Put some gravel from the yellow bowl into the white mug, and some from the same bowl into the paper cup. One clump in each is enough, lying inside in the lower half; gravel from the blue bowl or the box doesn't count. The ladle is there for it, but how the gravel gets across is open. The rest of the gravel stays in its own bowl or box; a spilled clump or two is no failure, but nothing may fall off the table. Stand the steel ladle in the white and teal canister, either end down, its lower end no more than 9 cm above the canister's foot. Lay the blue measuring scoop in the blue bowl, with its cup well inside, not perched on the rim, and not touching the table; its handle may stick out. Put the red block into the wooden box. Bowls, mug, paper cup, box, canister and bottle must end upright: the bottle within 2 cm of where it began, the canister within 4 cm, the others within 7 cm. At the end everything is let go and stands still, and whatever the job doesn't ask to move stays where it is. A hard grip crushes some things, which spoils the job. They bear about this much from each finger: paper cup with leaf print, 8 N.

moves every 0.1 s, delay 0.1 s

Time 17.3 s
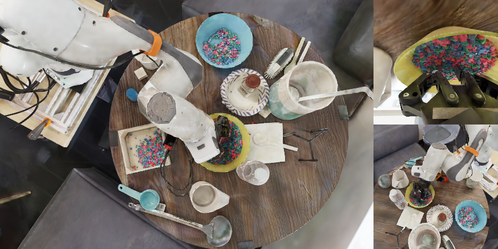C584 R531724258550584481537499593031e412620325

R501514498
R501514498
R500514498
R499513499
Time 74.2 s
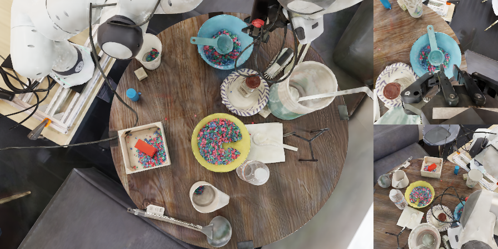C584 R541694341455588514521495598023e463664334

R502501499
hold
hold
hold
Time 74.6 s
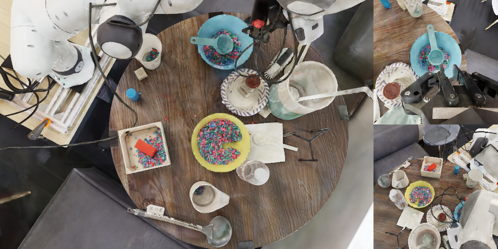C584 R541694341455588514522495597023e463664334

hold
hold
hold
hold
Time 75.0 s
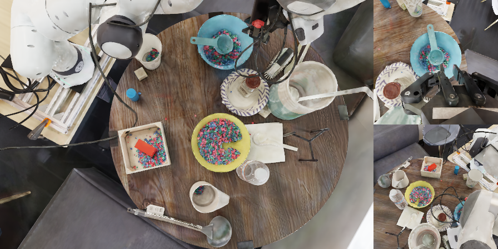C584 R541694341455588515522495597023e463664334

hold
hold
hold
hold
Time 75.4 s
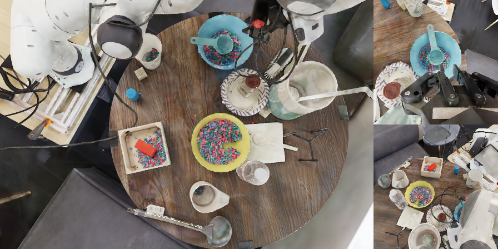C584 R541694341455588515522495597023e463664334

hold
hold
hold
hold
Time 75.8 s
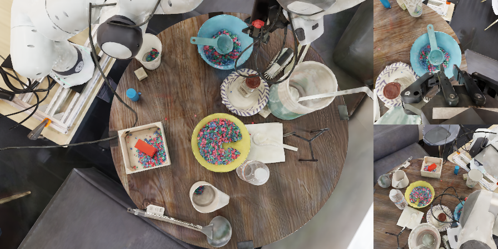C584 R541694341455588515522495597023e463664334

done
